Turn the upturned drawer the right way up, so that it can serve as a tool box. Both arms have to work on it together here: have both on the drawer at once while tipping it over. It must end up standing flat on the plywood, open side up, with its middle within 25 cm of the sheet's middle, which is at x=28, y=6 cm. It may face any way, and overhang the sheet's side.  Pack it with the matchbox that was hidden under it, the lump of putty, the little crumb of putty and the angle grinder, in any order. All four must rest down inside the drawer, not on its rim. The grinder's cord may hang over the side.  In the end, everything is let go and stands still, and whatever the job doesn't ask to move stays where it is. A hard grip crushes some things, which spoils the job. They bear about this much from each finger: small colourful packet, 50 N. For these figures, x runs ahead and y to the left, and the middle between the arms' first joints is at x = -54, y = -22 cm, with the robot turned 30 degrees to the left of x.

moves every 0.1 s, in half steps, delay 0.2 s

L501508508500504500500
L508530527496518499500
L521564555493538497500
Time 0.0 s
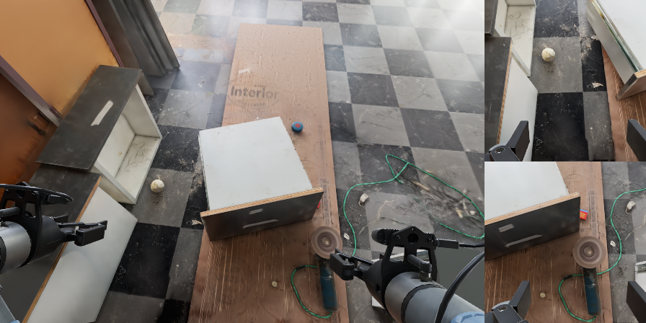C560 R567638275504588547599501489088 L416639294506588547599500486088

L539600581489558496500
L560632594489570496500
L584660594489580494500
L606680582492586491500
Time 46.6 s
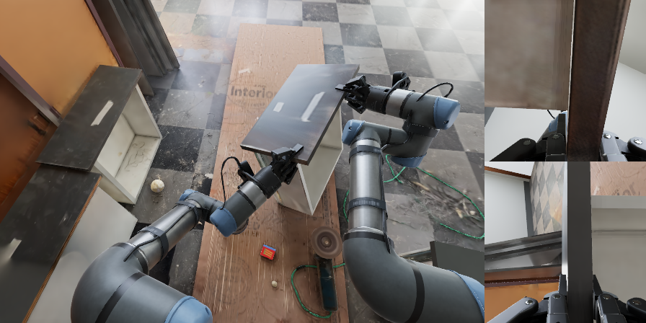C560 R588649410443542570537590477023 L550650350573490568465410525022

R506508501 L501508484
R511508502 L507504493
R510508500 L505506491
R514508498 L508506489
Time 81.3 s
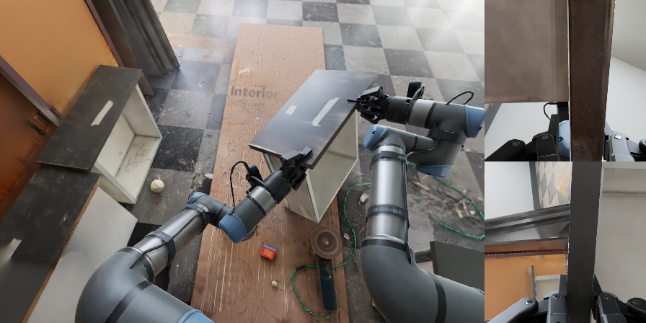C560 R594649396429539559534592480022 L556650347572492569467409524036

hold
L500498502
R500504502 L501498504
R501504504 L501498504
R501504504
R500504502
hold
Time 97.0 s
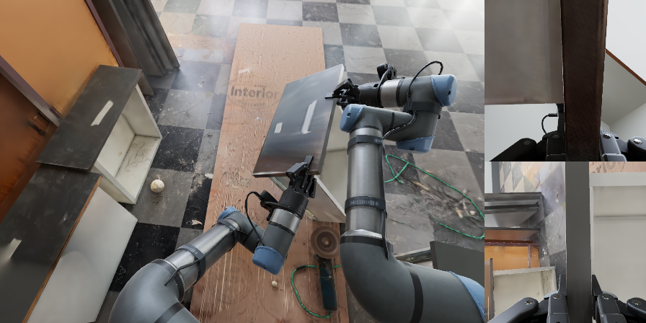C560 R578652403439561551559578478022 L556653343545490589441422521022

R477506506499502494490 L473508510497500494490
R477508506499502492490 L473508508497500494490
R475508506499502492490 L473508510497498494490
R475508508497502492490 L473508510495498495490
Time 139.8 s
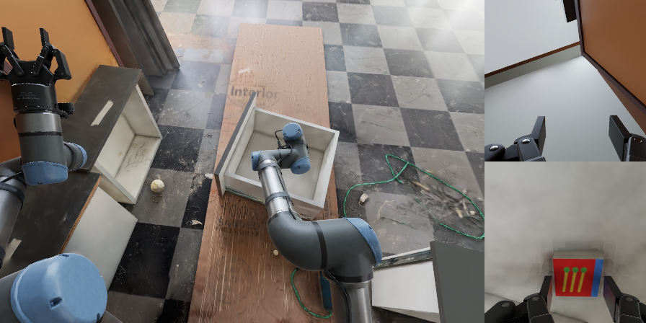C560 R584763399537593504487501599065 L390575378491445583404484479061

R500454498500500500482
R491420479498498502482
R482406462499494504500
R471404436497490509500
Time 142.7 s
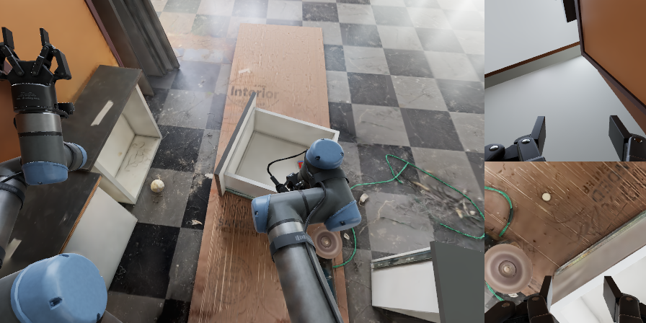C560 R552694324500600500444500583051 L390575378491445583404484479061

R464652475
R463670457
R466672441
R471666424
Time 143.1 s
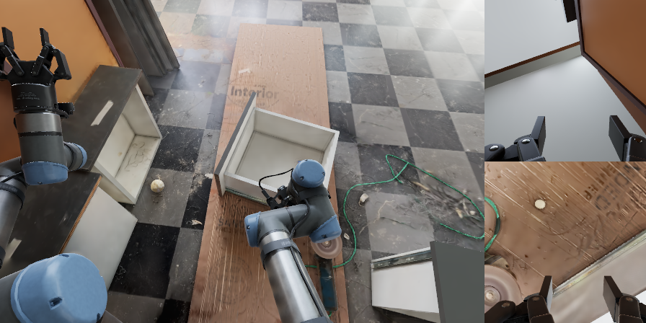C560 R547717321500600500444500583051 L390575378491445583404484479061

R478650416
R484628413
R491602418
R495572432
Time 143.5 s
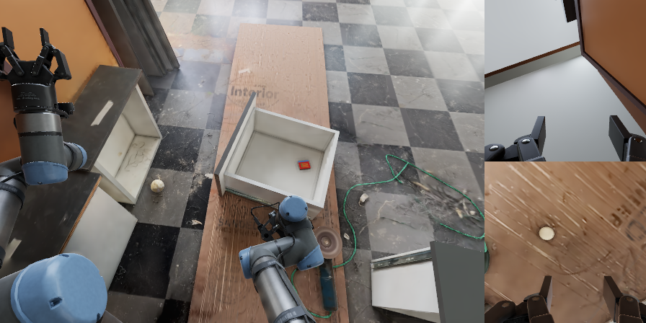C560 R542746308500600500444500583051 L390575378491445583404484479061

R499542456
R499518480
R499506496
R500502500
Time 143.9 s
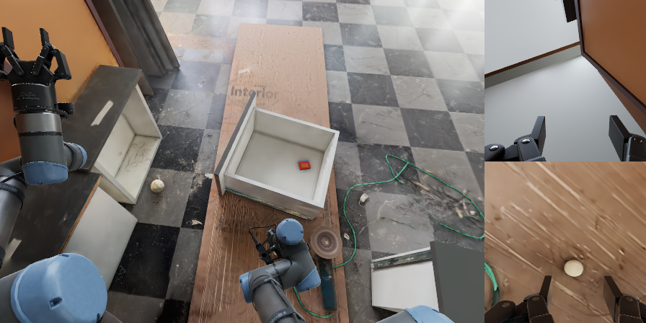C560 R541758297500600500444500583051 L390575378491445583404484479061

hold
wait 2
R500500500500504500500
R500500500500508500500
R500500500500514500500
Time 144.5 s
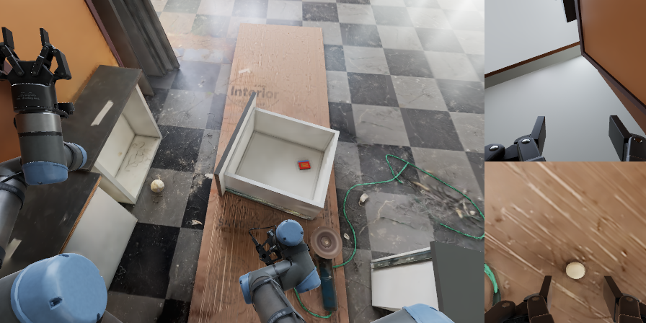C560 R541759296500600500444500583051 L390575378491445583404484479061

R500500500500520500500
R500500500500526500500
R500500500500534500500
R500500500500538500500
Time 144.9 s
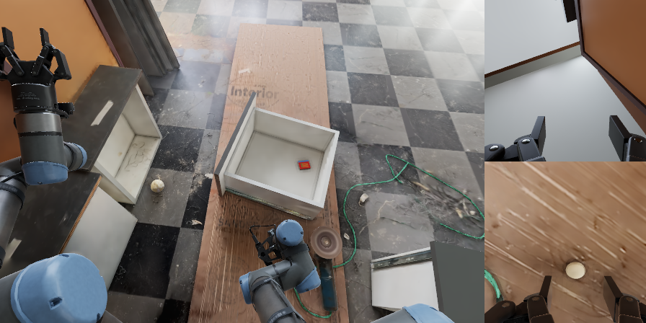C560 R541759296500600500453500588051 L390575378491445583404484479061

R500500500500544500500
R500502500500548500500
R500502500500552500500
R500502500500554500500
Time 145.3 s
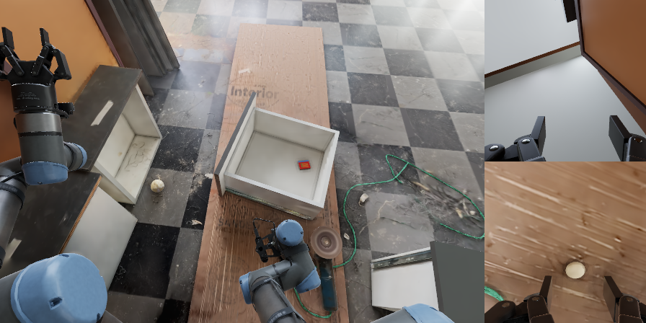C560 R541759296500600500476500597051 L390575378491445583404484479061

R500500500500558500500
R500500500500560500500
R500500500500560500500
R500500500500560500500
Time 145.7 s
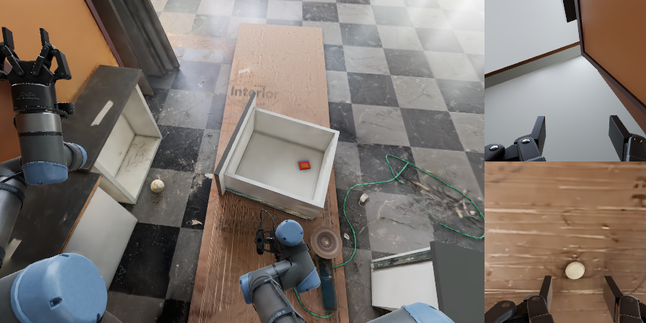C560 R541759296500600500511500599051 L390575378491445583404484479061

R500502500500560500500
R500502500500560500500
R500502500500558500500
R500500500500556500500
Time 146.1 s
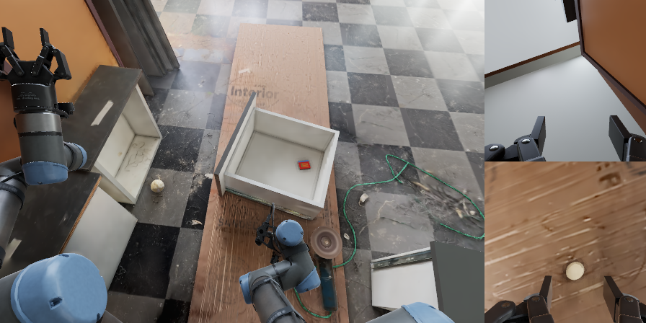C560 R541759296500600500548500588051 L390575378491445583404484479061

R500500500500554500500
R500500500500552500500
R500500500500548500500
R500500500500544500500
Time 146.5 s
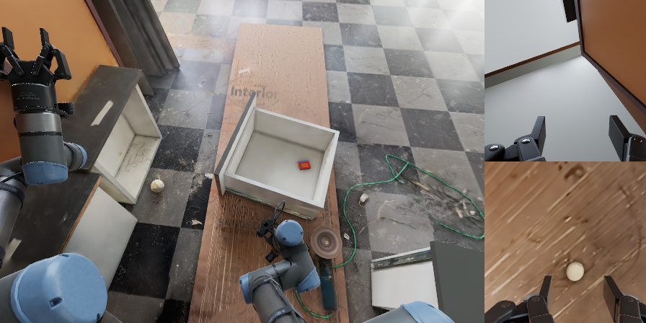C560 R541759296500600500575500566051 L390575378491445583404484479061

R500500500500538500500
R500502500500532500500
R500502500500526500500
R500500500500518500500
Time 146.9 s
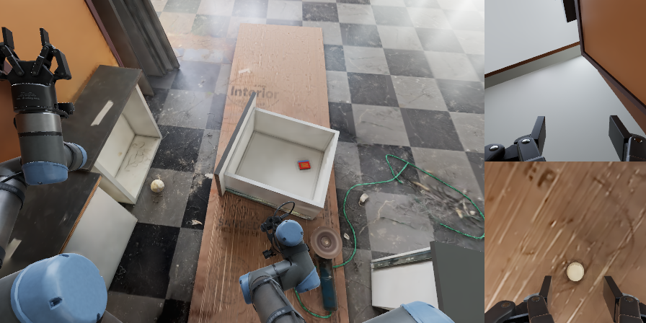C560 R541759296500600500591500541051 L390575378491445583404484479061

R500500500500512500500
hold
hold
hold
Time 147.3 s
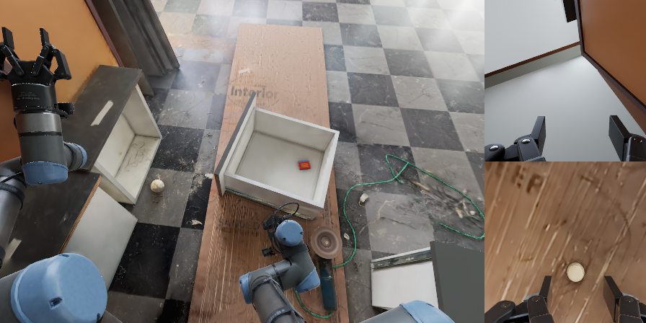C560 R541760296500600500595500533051 L390575378491445583404484479061

hold
hold
R500506500500500500484
R500512500500500500484
R500516500500500500485
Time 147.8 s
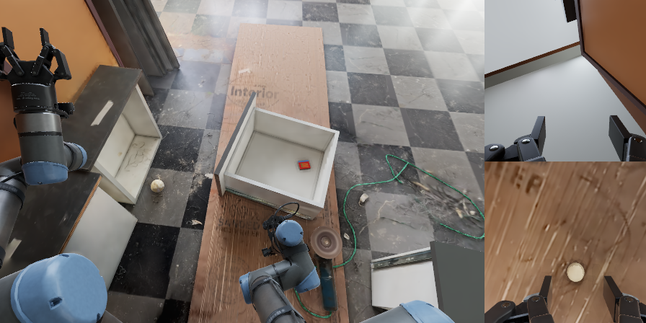C560 R541760296500600500595500533050 L390575378491445583404484479061

R500516500
R500514500
R500512498
R500510498
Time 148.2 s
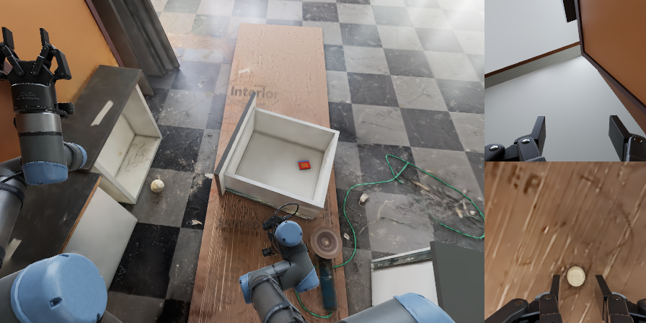C560 R540762296500600500595500533035 L390575378491445583404484479061

R500510498
R500510500
R500508500
R500508500
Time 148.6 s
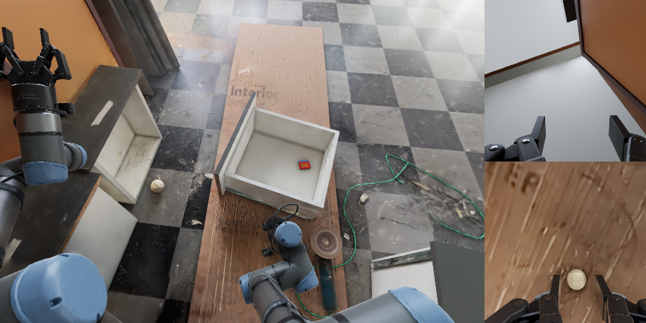C560 R541764296500600500595500533035 L390575378491445583404484479061

R500506500
R500506500
R500506500
R500506500
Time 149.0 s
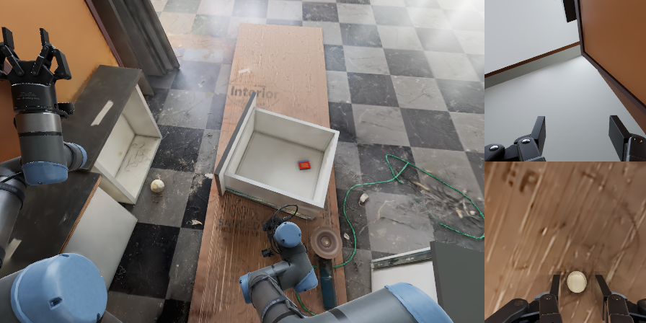C560 R541765296500600500595500533035 L390575378491445583404484479061

R500506500
R500504500
R500504500
R500504500
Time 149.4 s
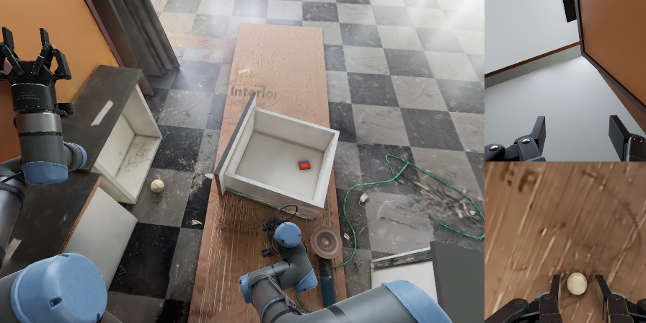C560 R541766296500600500595500533035 L390575378491445583404484479061

R500506500
R500506500
R500506500
hold
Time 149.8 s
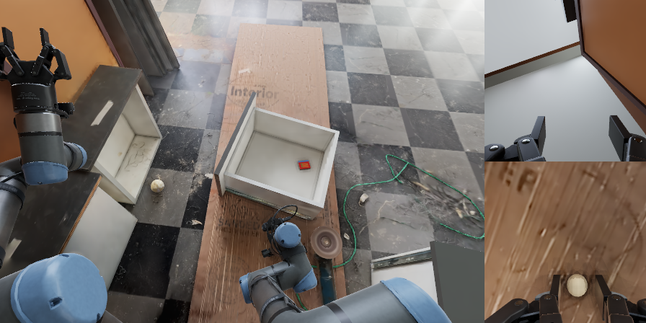C560 R541767296500600500595500533035 L390575378491445583404484479061

hold
hold
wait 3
R500500500500498498466
R500500500500498498466
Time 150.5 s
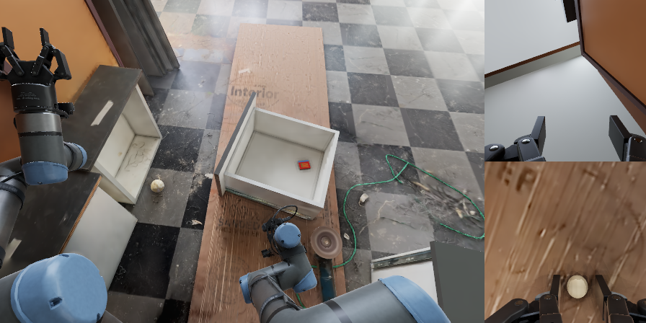C560 R541768296500600500595500533035 L390575378491445583404484479061

R500500500500498500468
R498498500500500500482
R498496500500500500482
R500494498500500500482
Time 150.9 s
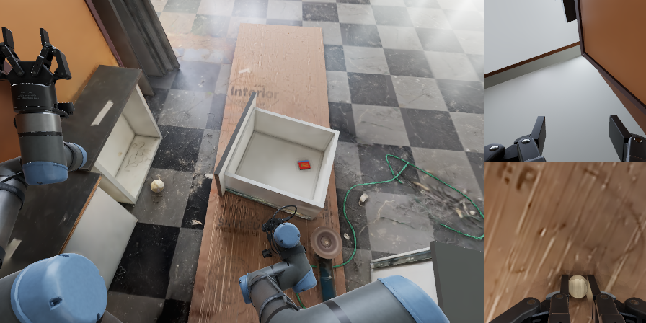C560 R541768296500600500594500533019 L390575378491445583404484479061

R500490502
R500488502
R500492500
R500494500
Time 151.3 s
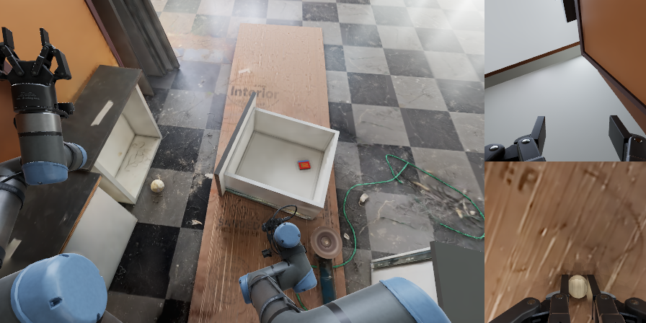C560 R540767296500600500594500533019 L390575378491445583404484479061

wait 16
R500494500
R500486500
R500474502
R501468504
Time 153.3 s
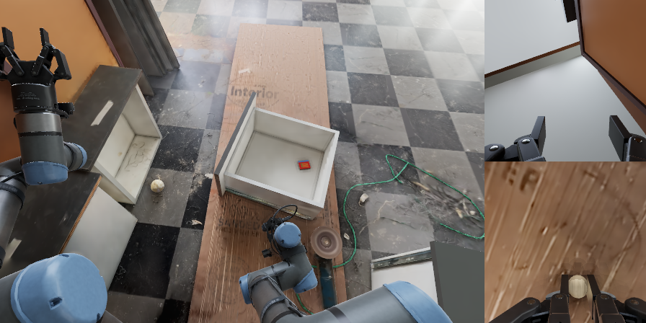C560 R540765296500600500594500533019 L390575378491445583404484479061

R500462510
R499460516
R498454525
R499452531
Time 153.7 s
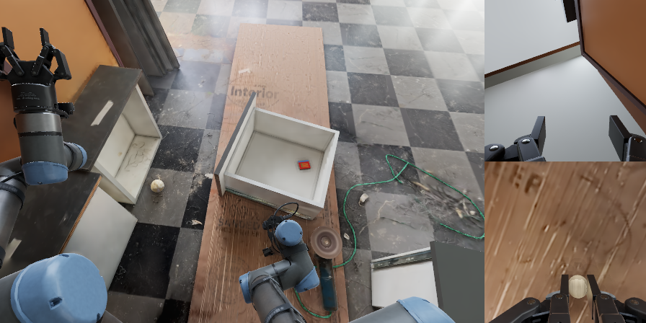C560 R541760297500600500594500533019 L390575378491445583404484479061

R500452536
R500454540
R498454541
R498452541
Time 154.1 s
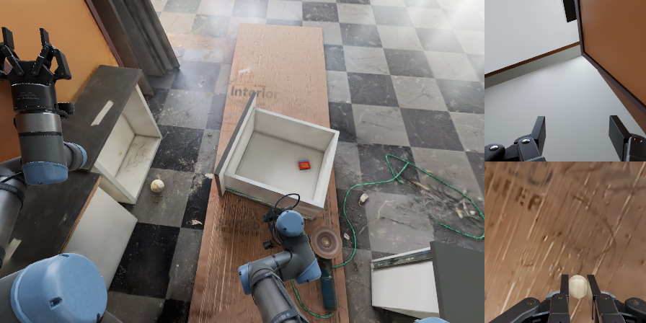C560 R541751302500600500594500533019 L390575378491445583404484479061

R498452541
R500452540
R500452540
R500452540
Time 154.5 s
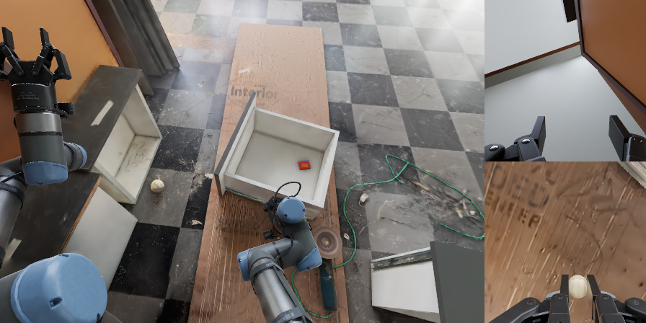C560 R541743309500600500594500533019 L390575378491445583404484479061

R498452541
R498454541
R498452541
R500452540
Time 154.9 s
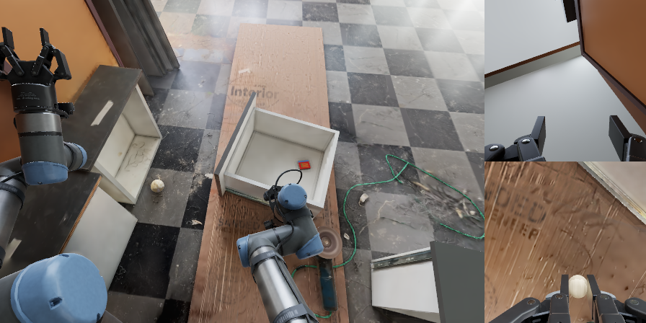C560 R541733317500600500594500533019 L390575378491445583404484479061

R500452540
R500452540
R498454541
R498456541
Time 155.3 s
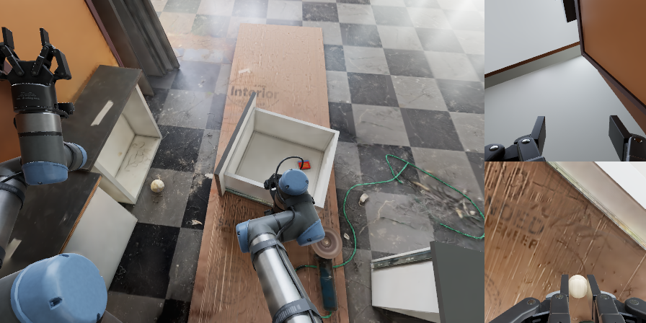C560 R541726323500600500594500533019 L390575378491445583404484479061

R499462545
R500464549
R501476542
R500482536
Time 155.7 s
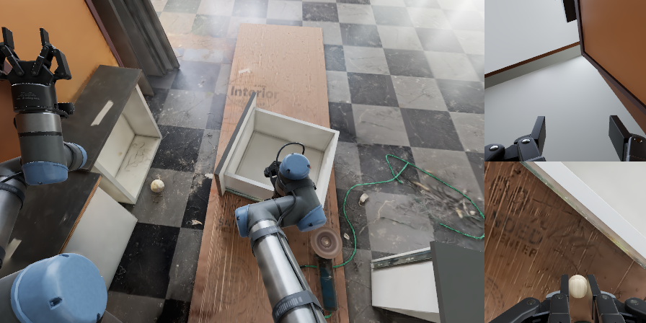C560 R541717332500600500594500533019 L390575378491445583404484479061

R501490530
R499490529
R499492531
R499494533
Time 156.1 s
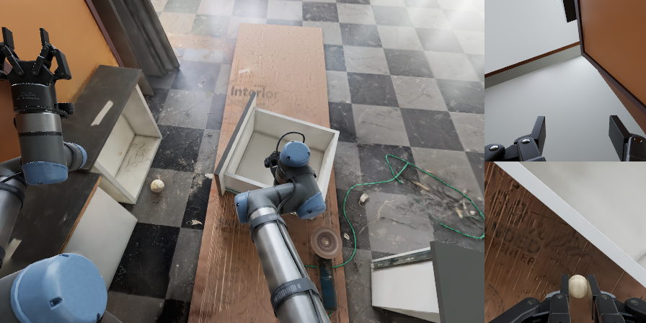C560 R541714337500600500594500533019 L390575378491445583404484479061

R499496535
R499498533
R500498522
R500500524
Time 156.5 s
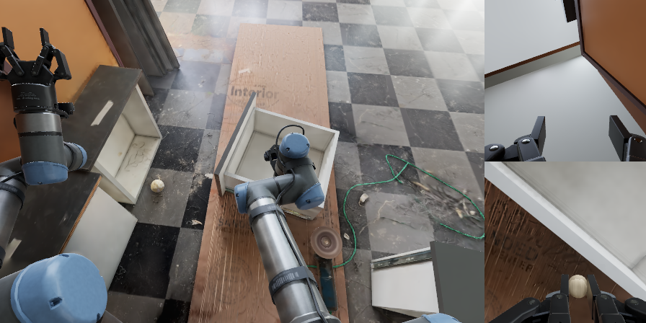C560 R541712343500600500594500533019 L390575378491445583404484479061

R500502526
R499502535
R499504535
R500502524
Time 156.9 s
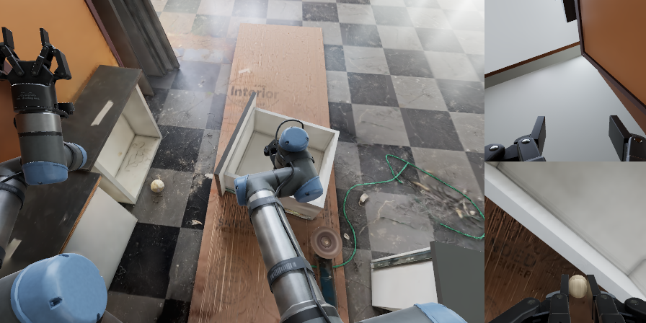C560 R541712348500600500594500533019 L390575378491445583404484479061

R500504524
R500502526
R500502536
R499502535
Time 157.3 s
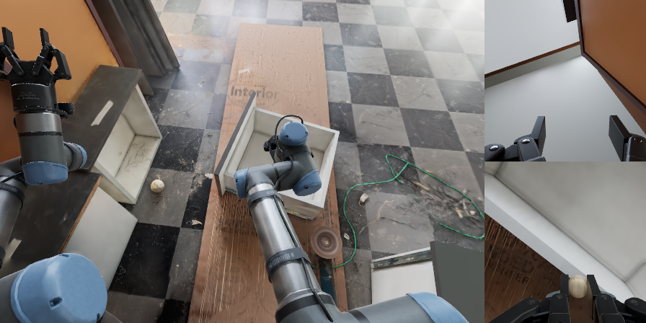C560 R541712352500600500594500533019 L390575378491445583404484479061

R500504524
R500506522
R500506526
R499508535
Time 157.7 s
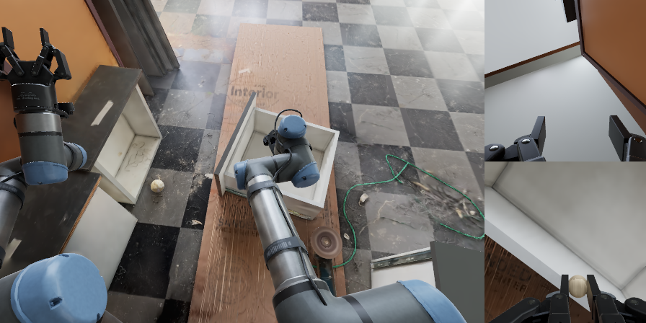C560 R541712357500600500594500533019 L390575378491445583404484479061

R499508535
R500508522
R500510522
R500516522
